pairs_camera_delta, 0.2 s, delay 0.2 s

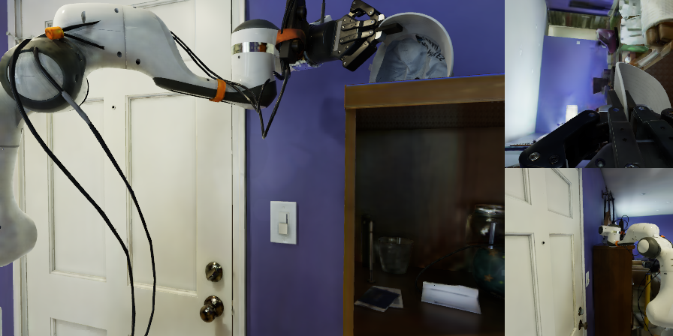R 235 -238 508, 61 11 -78, -15 99 3, 7. Camera -109, 0 -100 -3

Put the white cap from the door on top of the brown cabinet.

position x=+62 y=-15 z=-12 rotation rx=-2.4 ry=-2.5 rz=+4.5 grip=-7
